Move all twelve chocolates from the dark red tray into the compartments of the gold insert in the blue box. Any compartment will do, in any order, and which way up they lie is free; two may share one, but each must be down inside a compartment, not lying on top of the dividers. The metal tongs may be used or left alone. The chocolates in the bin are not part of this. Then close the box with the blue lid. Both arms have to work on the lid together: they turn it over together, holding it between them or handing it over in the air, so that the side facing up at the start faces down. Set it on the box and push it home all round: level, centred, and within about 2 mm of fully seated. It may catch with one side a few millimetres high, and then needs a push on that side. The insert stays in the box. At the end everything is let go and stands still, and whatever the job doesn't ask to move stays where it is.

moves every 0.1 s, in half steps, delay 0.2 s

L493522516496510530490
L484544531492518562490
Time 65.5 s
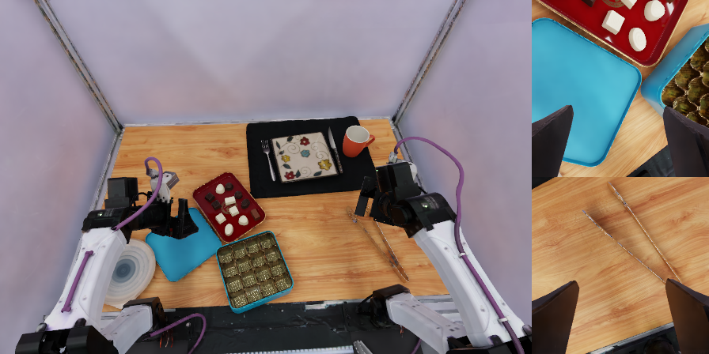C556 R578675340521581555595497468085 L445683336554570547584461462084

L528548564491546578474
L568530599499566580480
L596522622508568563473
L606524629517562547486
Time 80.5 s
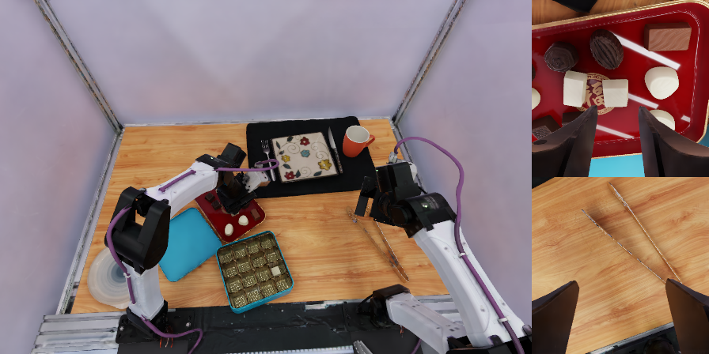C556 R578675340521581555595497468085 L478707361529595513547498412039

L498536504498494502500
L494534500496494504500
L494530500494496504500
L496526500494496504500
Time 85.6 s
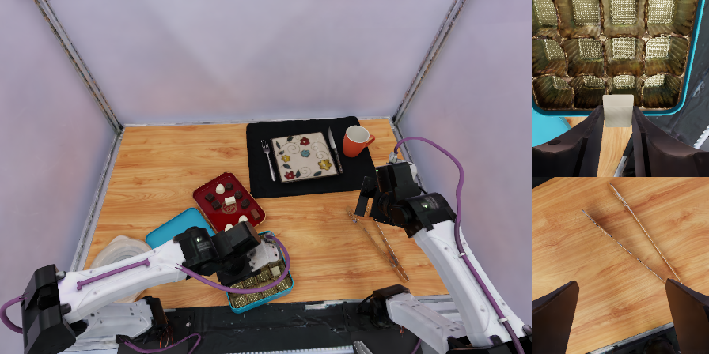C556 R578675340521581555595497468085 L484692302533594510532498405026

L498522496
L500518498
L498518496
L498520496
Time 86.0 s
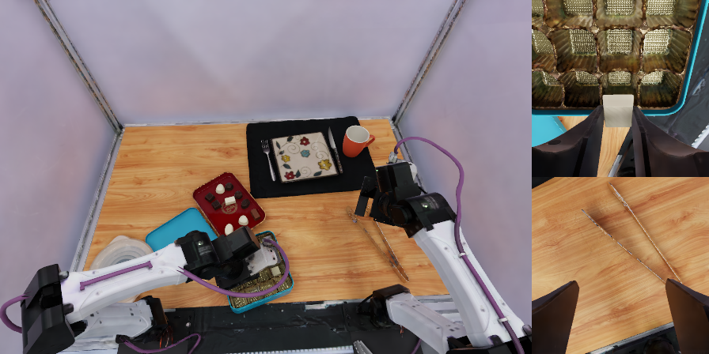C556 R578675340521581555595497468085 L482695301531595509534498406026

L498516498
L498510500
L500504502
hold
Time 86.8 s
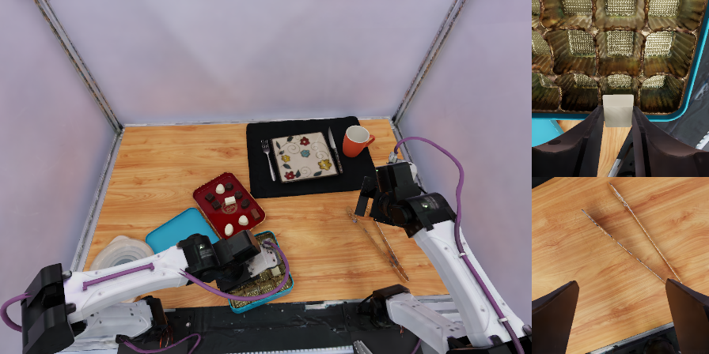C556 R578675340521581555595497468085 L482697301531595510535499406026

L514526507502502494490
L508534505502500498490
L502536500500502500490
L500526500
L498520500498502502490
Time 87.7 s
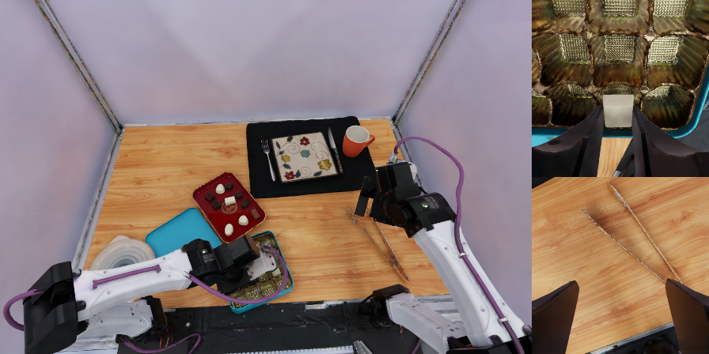C556 R578675340521581555595497468085 L481703300530595510535499406026

hold
hold
hold
hold
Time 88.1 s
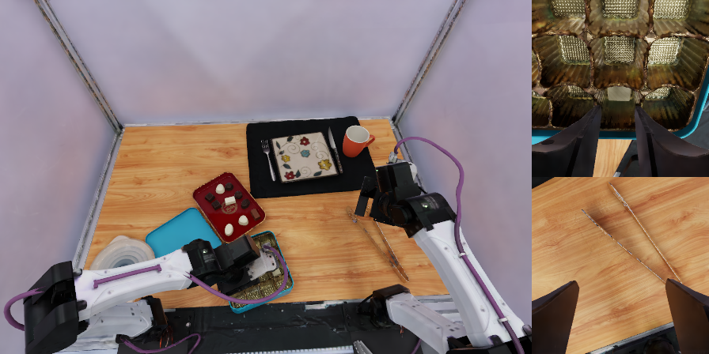C556 R578675340521581555595497468085 L482703300530595510535499406032

hold
L500486500
L500470500
L502450500500504498500
L506426498500508496500
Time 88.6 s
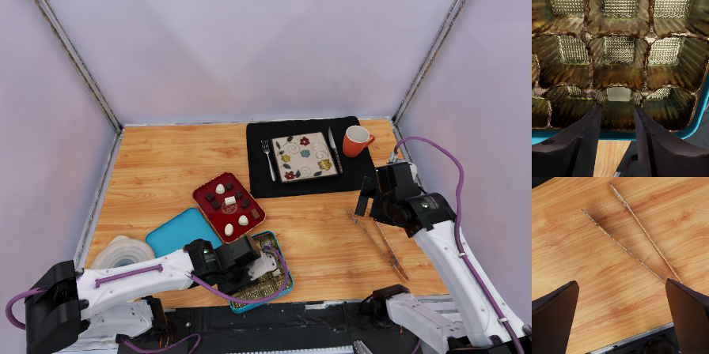C556 R578675340521581555595497468085 L481704300529595510535499406032

L506432532500514494500
L500448564498518494500
L483470615496516498500
L472484653496512502500
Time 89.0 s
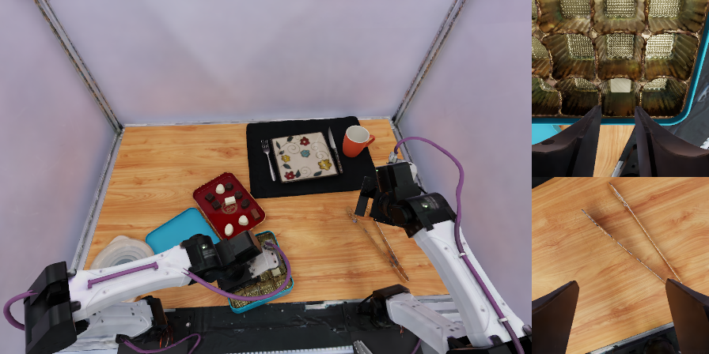C556 R578675340521581555595497468085 L482697302530595510533499406032

L473484669494514502500
L477480671494514500500
L481478671496516496500
L481478671496514494500
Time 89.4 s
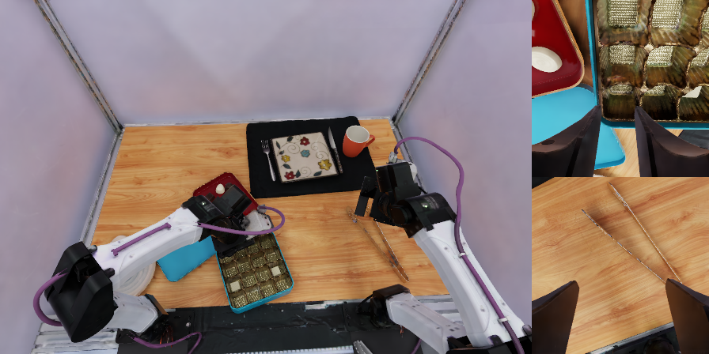C556 R578675340521581555595497468085 L477697326527596508536497407032

L492480686507510490500
L503480703517508487500
L504510655515508489500
L499538604507506490500
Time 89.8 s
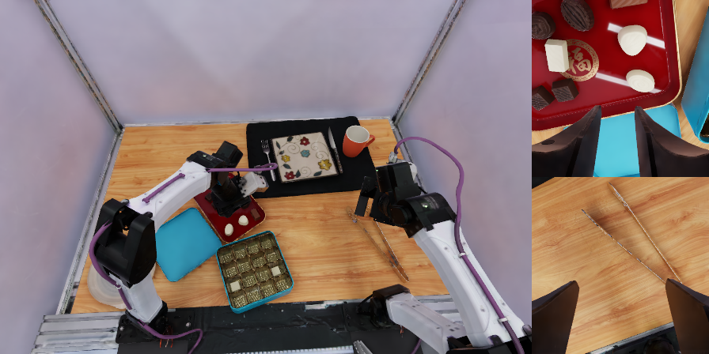C556 R578675340521581555595497468085 L475696357527596509537498407032

L492550534496506496500
L494546504492506495500
L500520498496506494500
L500508496496506494500
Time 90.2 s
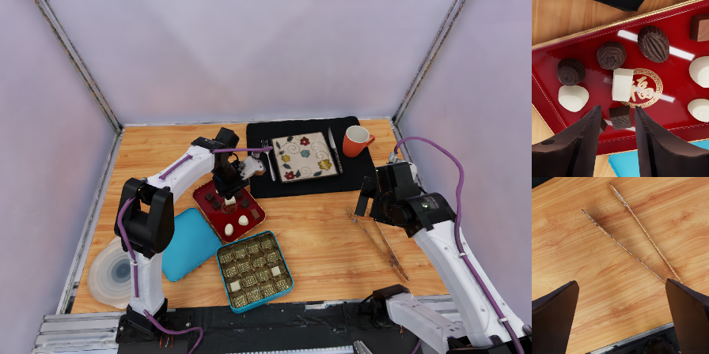C556 R578675340521581555595497468085 L473704372528596511537500407032

L502500498498504494500
L502498500498504494500
L500498500498502494500
L500500498496502494500
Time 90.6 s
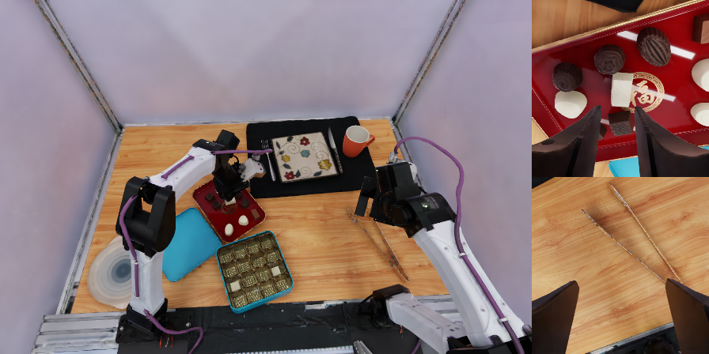C556 R578675340521581555595497468085 L473706372528596510536500407032

L500500498498502494500
L506514504502506494500
L507530512506510494500
L504540506504508498500
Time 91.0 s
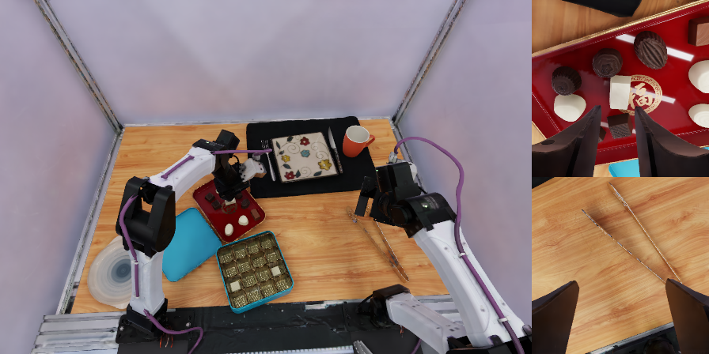C556 R578675340521581555595497468085 L474706372530595509534498406032

L500544498500506500500
L496534494496502502500
L496524494
L498512500
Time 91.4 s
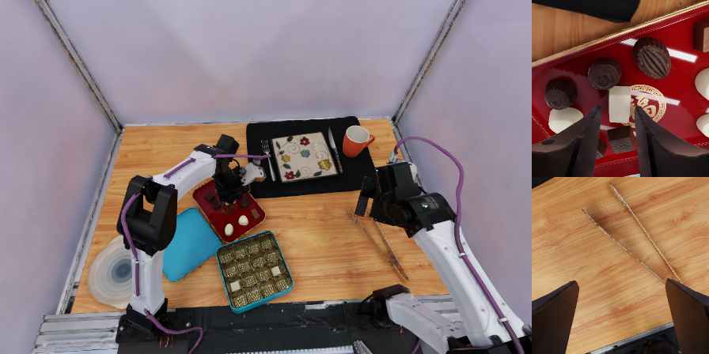C556 R578675340521581555595497468085 L474711372531595508531498405032

L498506500
L498504500
L498504500
L498504498
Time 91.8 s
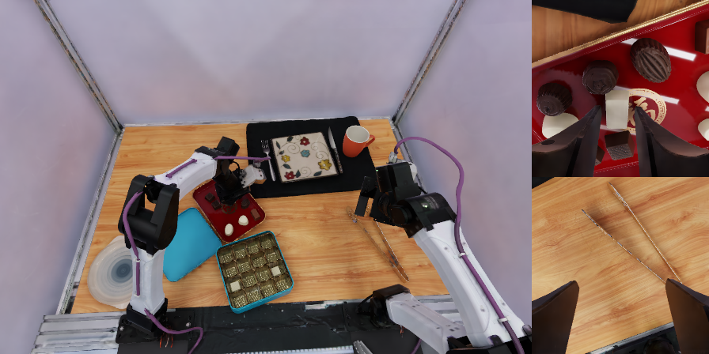C556 R578675340521581555595497468085 L474713371531595508530498405032

L498504498
L498504498
L498504498
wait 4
L498500502500500500477
L498500500500500500477
L498500500500500500485
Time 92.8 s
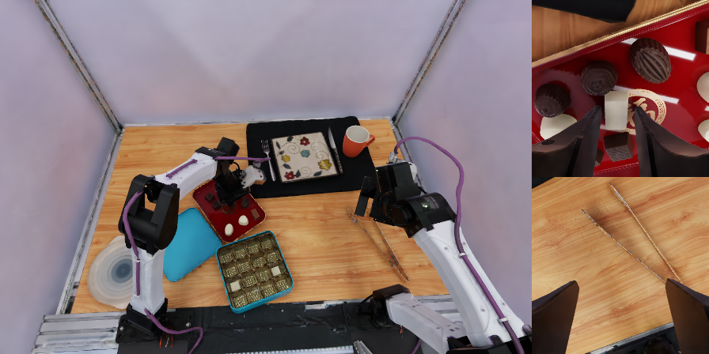C556 R578675340521581555595497468085 L474713371531595507530498405025

L500500500500500500490
L500500500500500500490
L502498500500500500490
L500474500
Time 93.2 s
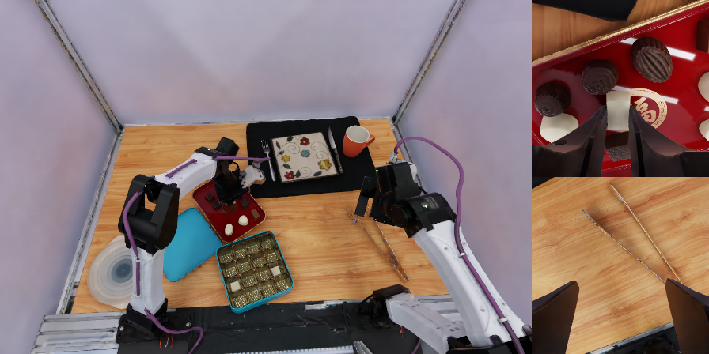C556 R578675340521581555595497468085 L474713371531595507530497405020

L500448500
L510404493502498500490
L521360487504494500490
L551366453510490499490
L578384413512486499490
L597420370508486501490
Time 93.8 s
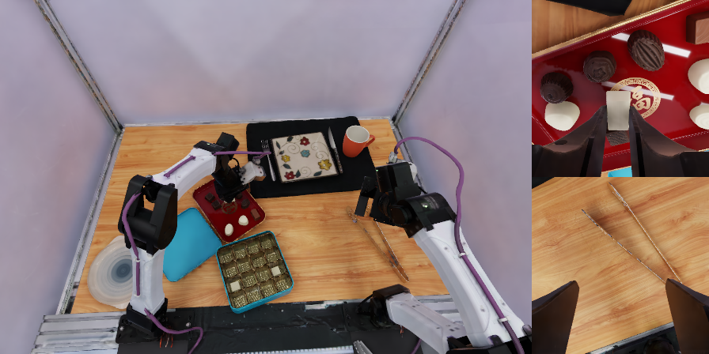C556 R578675340521581555595497468085 L474707371530595506532496405020

L602454354504484500490
L593476362504482500490
L589484371504482500490
L586478385508484499490
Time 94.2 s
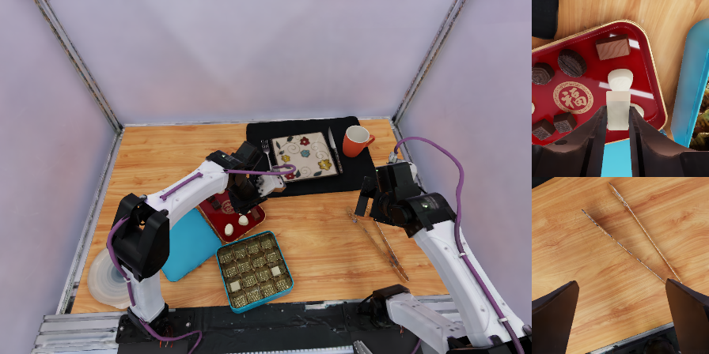C556 R578675340521581555595497468085 L489697351530595507532497405020

L585472397510486495490
L578472417511490491490
L572472435513492487490
L545486459511492491490
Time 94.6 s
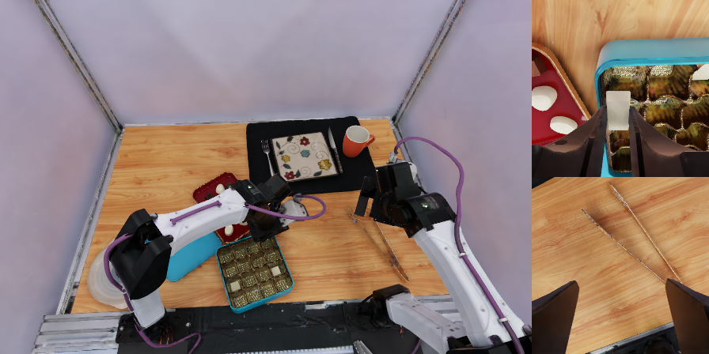C556 R578675340521581555595497468085 L502698330527596506532496405020

L520498473508492497490
L505494492506492496490
L502486502508494497490
L508478507508496495490
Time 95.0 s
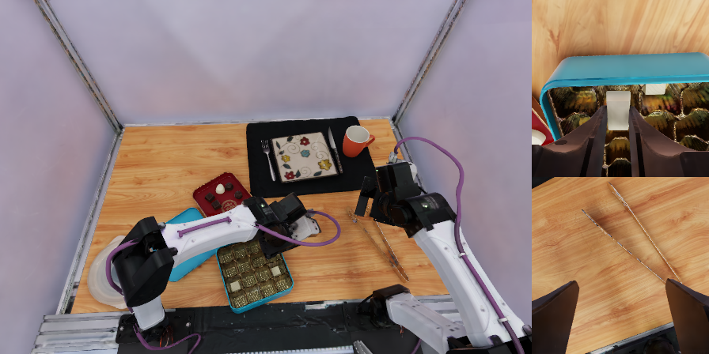C556 R578675340521581555595497468085 L508700321528596505533496406020

L508478507508496495490
L508478507508496495490
L508478507508496495490
L508478507508498495490
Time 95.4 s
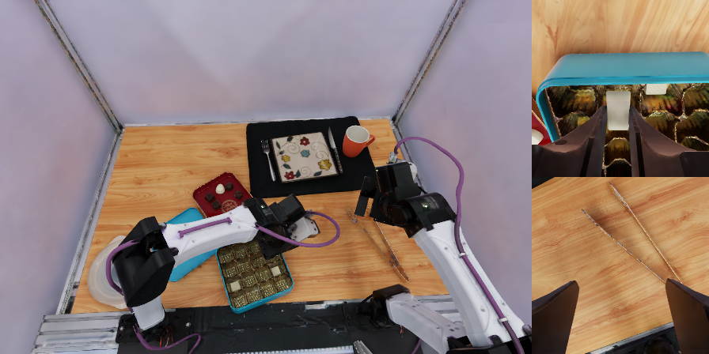C556 R578675340521581555595497468085 L508701321527596506534496406020

L508480503506498494490
L506484500504500496490
L504492500
hold
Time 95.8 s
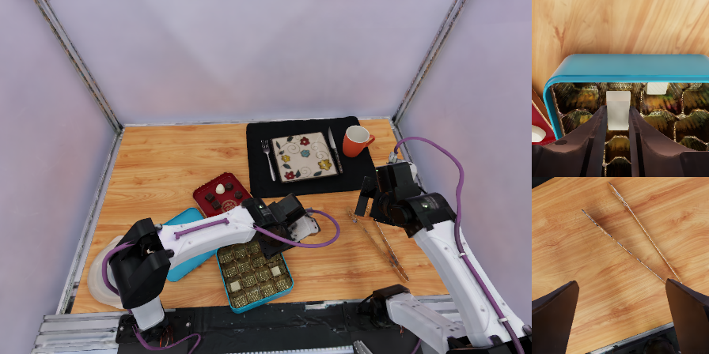C556 R578675340521581555595497468085 L508699322529595509535498406020

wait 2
L510510505502500496490
L515518509504500494490
L512530505502500496490
L498542498500500502490
L491544491496500506490
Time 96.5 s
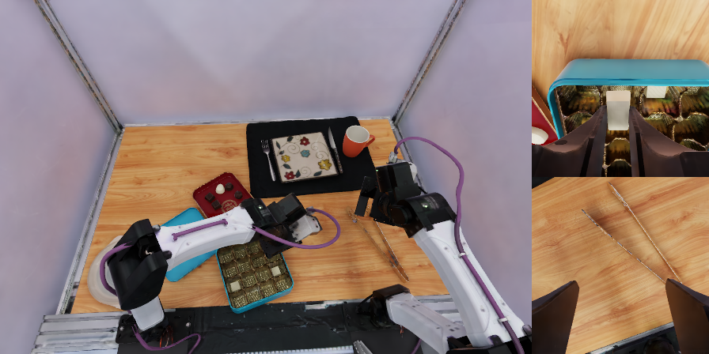C556 R578675340521581555595497468085 L510698323532594511535499406020

L489540491495500508490
L489538491495502508490
L489538491495500508490
L489538491495500508514
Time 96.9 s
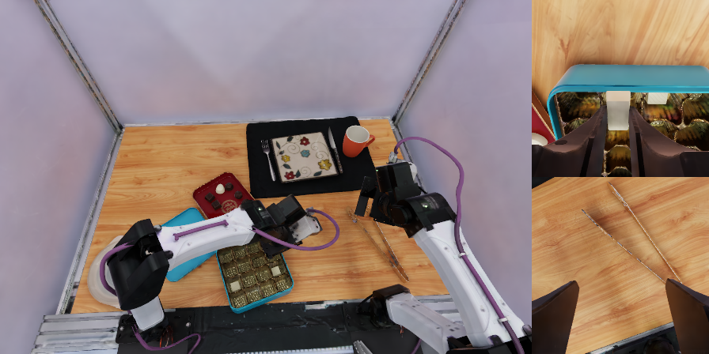C556 R578675340521581555595497468085 L510699323533594512535499406020

L489538491495500508506
L489536491495500508500
L492530493495502508500
L492524493496502506500
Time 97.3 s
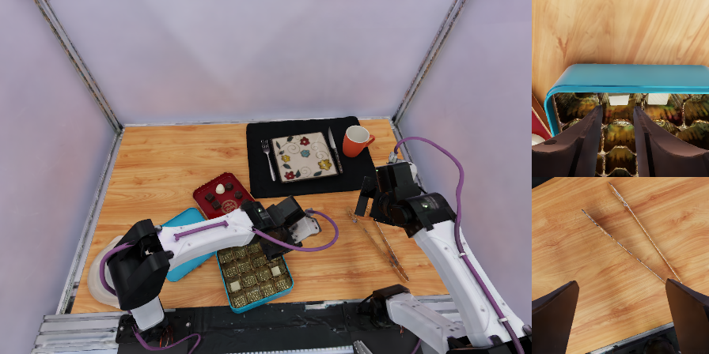C556 R578675340521581555595497468085 L510700323533594512535499406028

L494518496
L496508498
L500486500
L502470502
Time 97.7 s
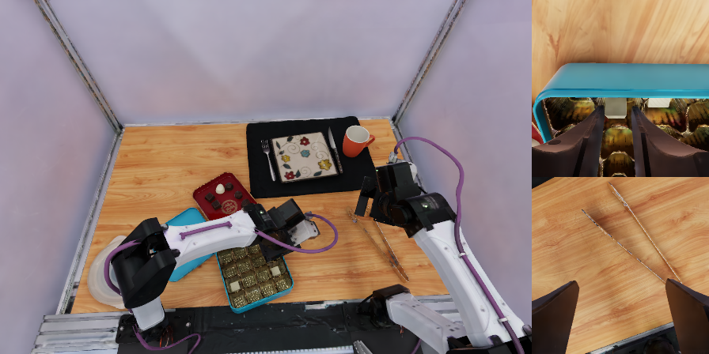C556 R578675340521581555595497468085 L509704322530595510535499406026

L500448502
L502426502
L484430531502490498500
L458446555502480498500
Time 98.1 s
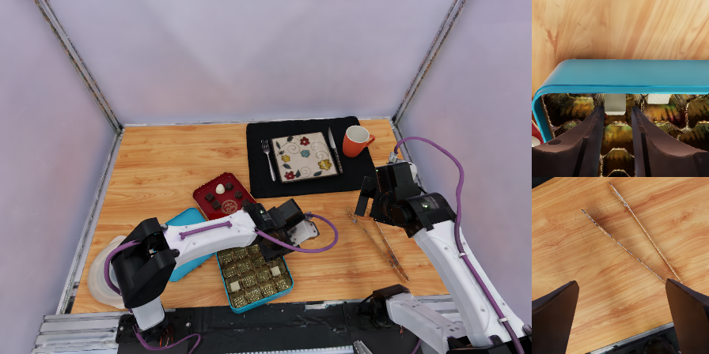C556 R578675340521581555595497468085 L508703322529595509535498406026

L419460601500464500510
L395460639502450498510
L401458666511448491514
L423458673519450483507
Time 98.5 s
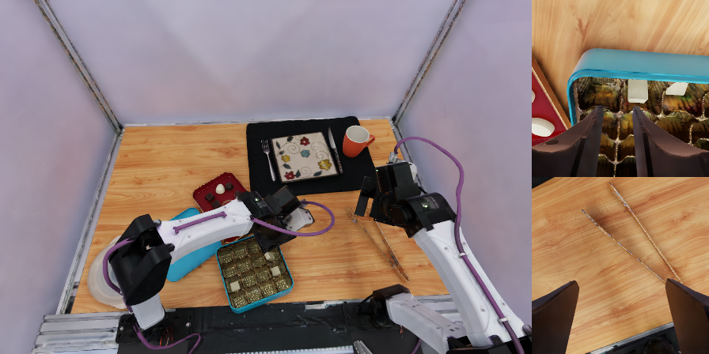C556 R578675340521581555595497468085 L503699330526596511545498411032

L446494627515466487507
L460532588508478495500
L474552536498490500500
L478558505494496506500
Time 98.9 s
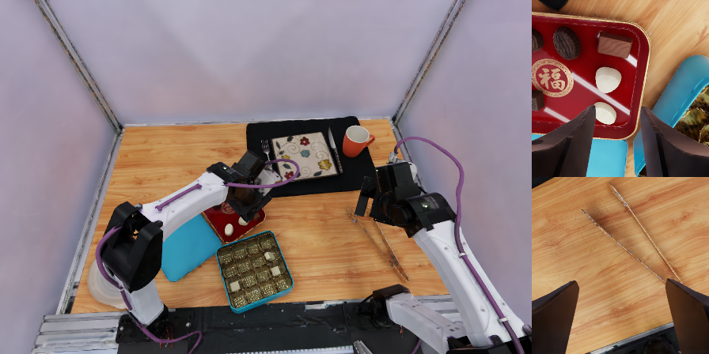C556 R578675340521581555595497468085 L487698354525594524569500427044

L482538495494498504500
L490514501
L495498508
L495496508
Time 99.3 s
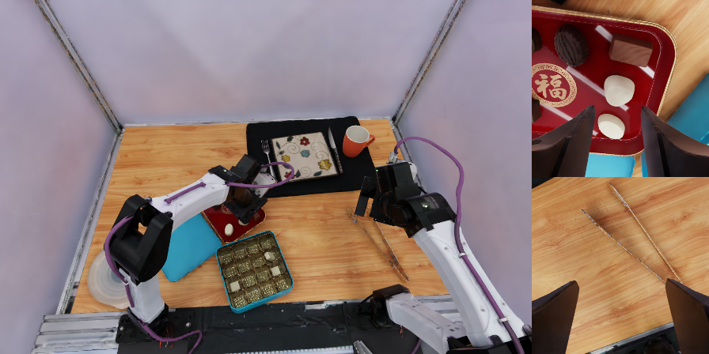C556 R578675340521581555595497468085 L485706353522595520570499428044

L496496506
L494496506
L496496504
L496496504
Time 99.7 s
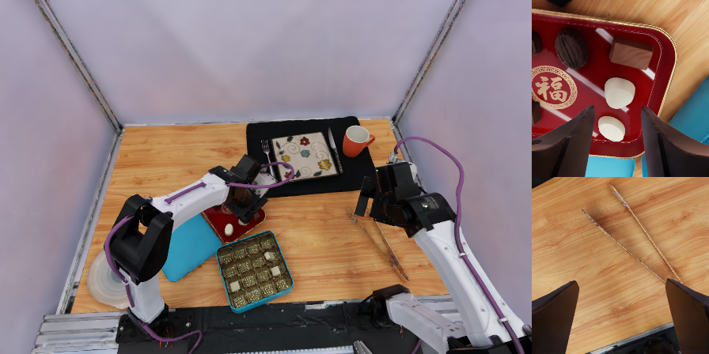C556 R578675340521581555595497468085 L485706354523595521570499428044

L496496504
L498496502
hold
L502496498
L502496498
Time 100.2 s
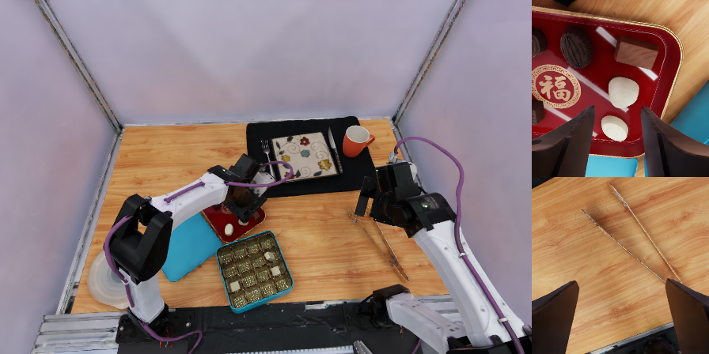C556 R578675340521581555595497468085 L484706355523595521570499429044

L502496498
L502496498
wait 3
L508512505504502498500
L515526509508502495500
L510538505504502496500
L502546498500502500500
L502536498
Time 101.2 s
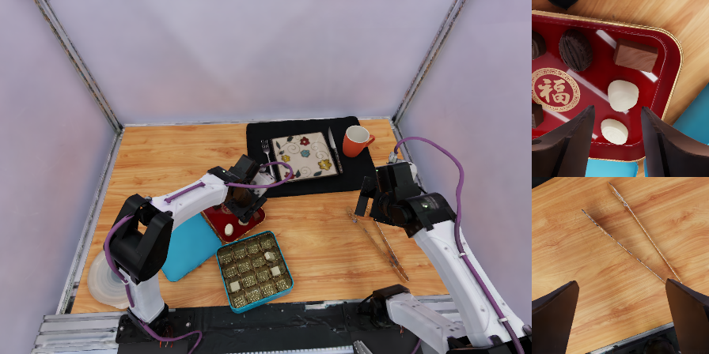C556 R578675340521581555595497468085 L484708355524595522570499428044

L500534496
L500530496
L500526496
L502520500
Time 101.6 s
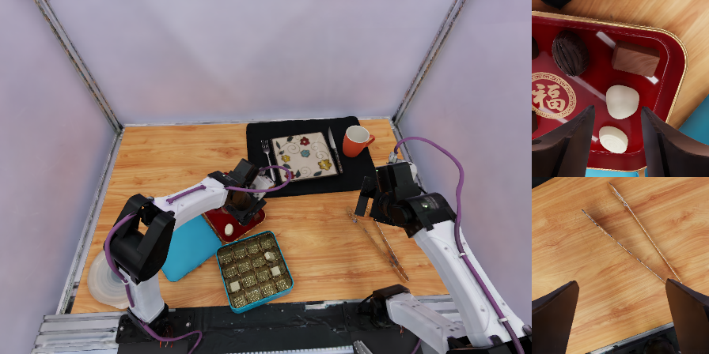C556 R578675340521581555595497468085 L484710354524594522570499428044

L502518500
L502518498
L502518498
L500518498
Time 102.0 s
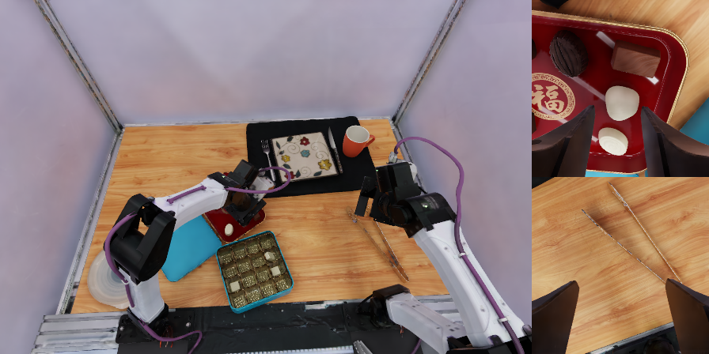C556 R578675340521581555595497468085 L484711354524594523569499428044

L500514498
L500508498
hold
hold
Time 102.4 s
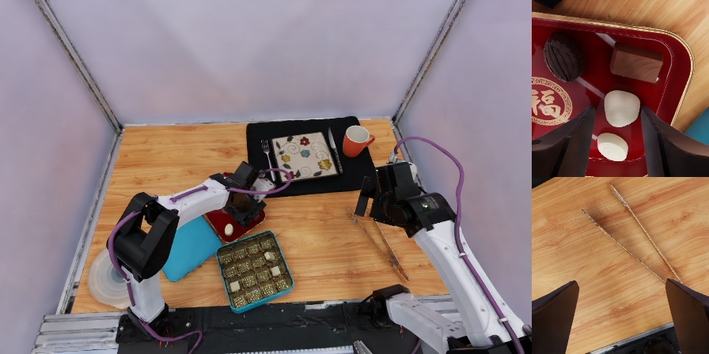C556 R578675340521581555595497468085 L484713354524595521569499428044

hold
hold
L500498498498500502474
L500498498498500502474
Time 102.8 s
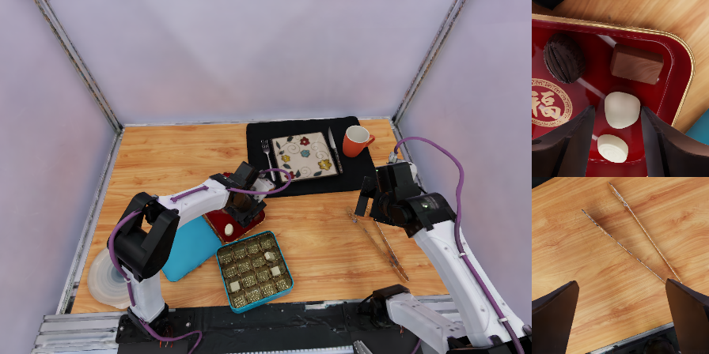C556 R578675340521581555595497468085 L484713354524595522569499428044

L500498498498500502481
L500498498498500502488
L500498498498500502488
L500498498498500502488
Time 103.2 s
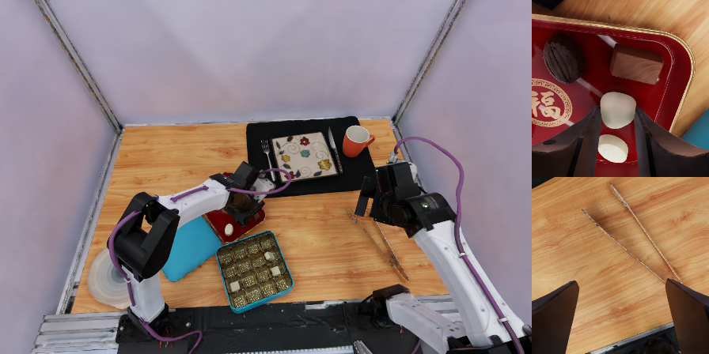C556 R578675340521581555595497468085 L484713354524595522569499428031

L500468498
L500440498
L500396476500508500490
L497360456504516496490
L485378395504530496490
L476406350504542494490
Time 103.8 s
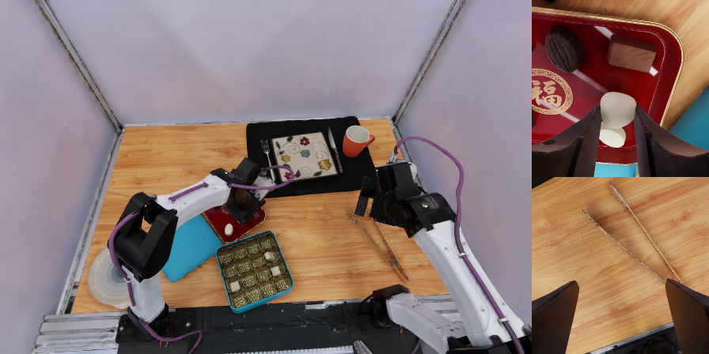C556 R578675340521581555595497468085 L484706351521596517568498426031

L467450326502546496490
L460490319496546502490
L475500360500538498490
L493500395507532492490
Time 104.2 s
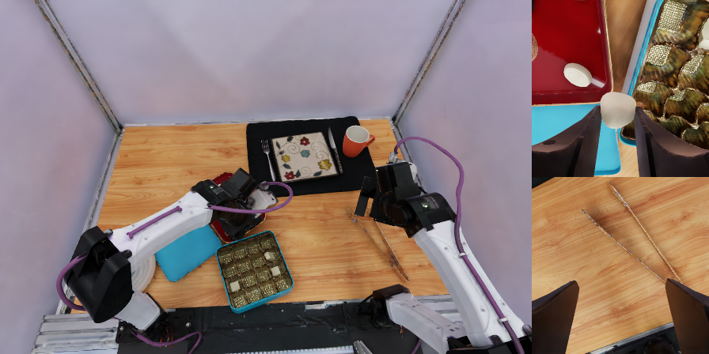C556 R578675340521581555595497468085 L482694331527595515552499415031

L492510431505522492490
L487524453502512498490
L489524479
L496516494
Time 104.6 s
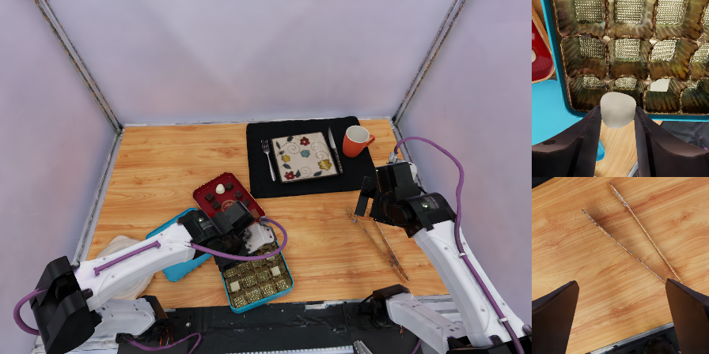C556 R578675340521581555595497468085 L479694313529595510536499407031

L504504504504500494490
L505500508507500492490
L504500506505500492490
L504500506504498494490
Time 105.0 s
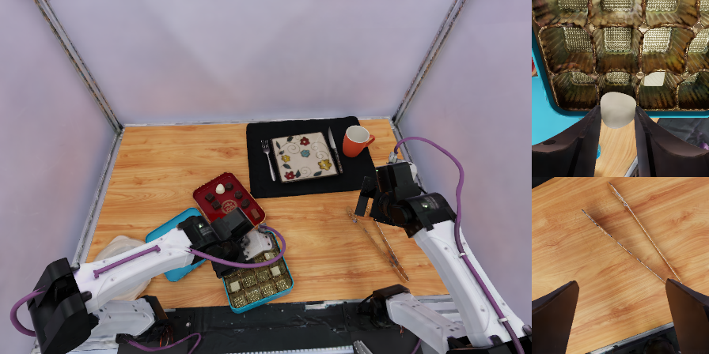C556 R578675340521581555595497468085 L478697310527596508535498406031

L504500504504498494490
L504498504
L502498504
hold
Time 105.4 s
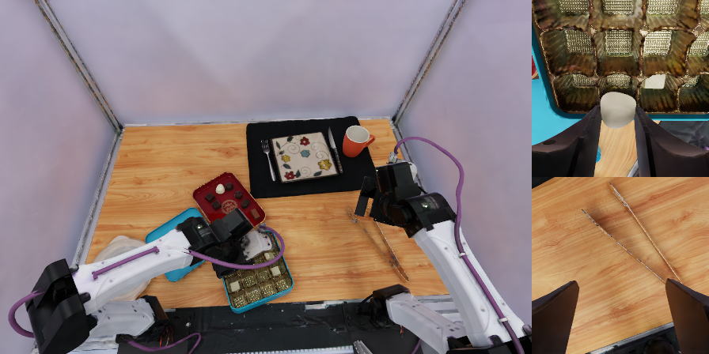C556 R578675340521581555595497468085 L478697310529595509535499406031

hold
hold
hold
L504508504502500498490
